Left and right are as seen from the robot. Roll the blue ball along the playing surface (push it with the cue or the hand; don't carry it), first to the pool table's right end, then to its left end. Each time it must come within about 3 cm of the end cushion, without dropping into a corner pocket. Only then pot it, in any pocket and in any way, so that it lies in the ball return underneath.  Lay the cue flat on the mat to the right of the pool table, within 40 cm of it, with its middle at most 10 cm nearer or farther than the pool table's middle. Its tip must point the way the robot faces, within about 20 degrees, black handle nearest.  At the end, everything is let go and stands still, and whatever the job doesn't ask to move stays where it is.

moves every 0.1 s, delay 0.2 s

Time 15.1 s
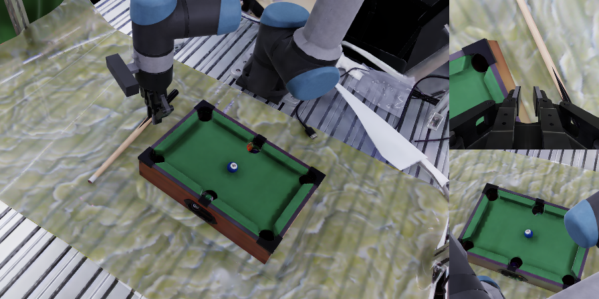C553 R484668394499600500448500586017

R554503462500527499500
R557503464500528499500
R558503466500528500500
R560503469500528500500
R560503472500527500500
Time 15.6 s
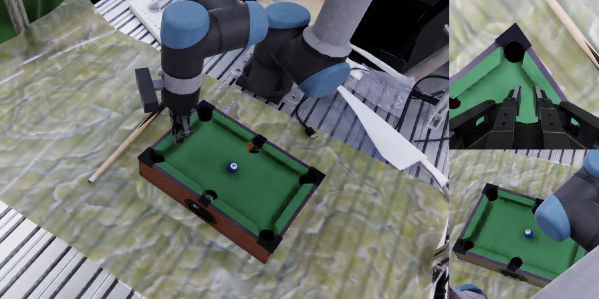C553 R498668382500600500473500596017

R559503475500527499500
R558503478500526499500
R556503481500525499500
R553503484500523499500
R550503487500521499500
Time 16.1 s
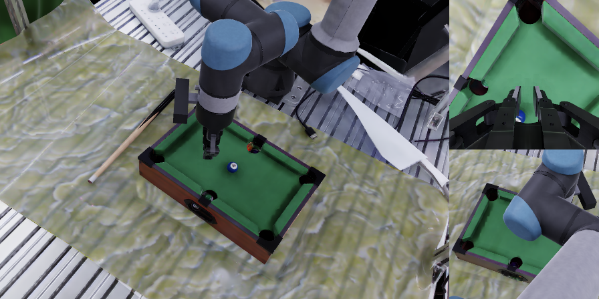C553 R515669373500600500501500600017

R546503490500519499500
R541503493500517500500
R535502495500515500500
R528502497501512500500
R520502498501508500500
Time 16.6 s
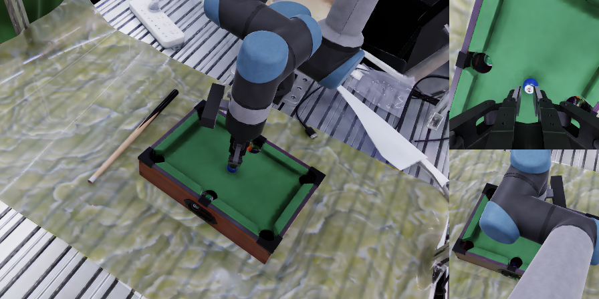C553 R529669369500600500522501597017

R513502500501505499500
R508502501501503499500
R505502501
R504502501
R503502501
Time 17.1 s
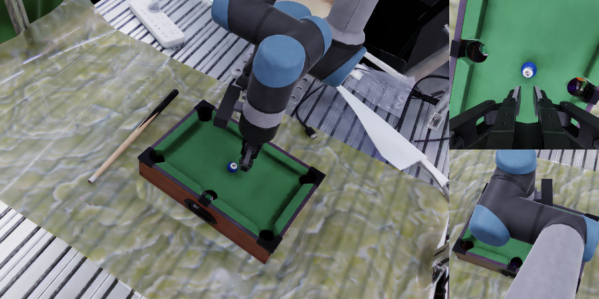C553 R535669368500600500531500595017

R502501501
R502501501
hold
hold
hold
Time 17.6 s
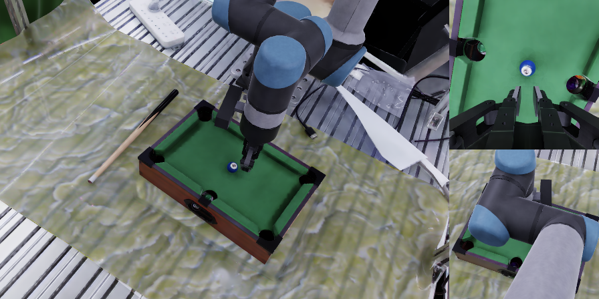C553 R535669368500600500531500595017

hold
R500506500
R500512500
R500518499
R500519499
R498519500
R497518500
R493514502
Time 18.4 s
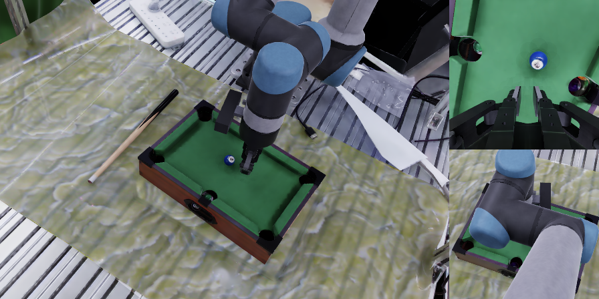C553 R536673368501600501531499595017

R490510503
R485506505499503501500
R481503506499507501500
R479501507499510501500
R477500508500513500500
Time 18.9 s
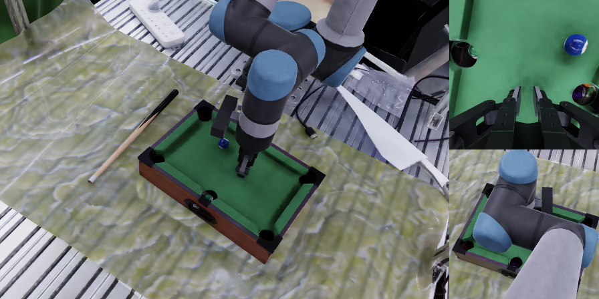C553 R534677369500600501532499595017

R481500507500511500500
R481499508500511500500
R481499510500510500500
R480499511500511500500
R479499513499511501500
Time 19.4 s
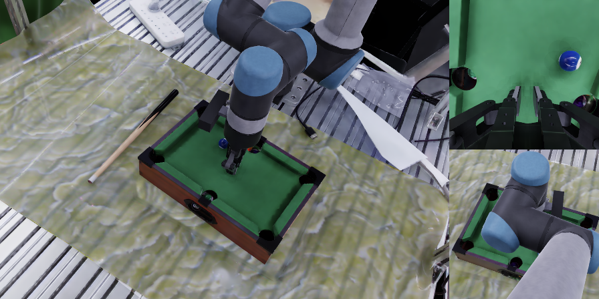C553 R528677371500600500542499591017

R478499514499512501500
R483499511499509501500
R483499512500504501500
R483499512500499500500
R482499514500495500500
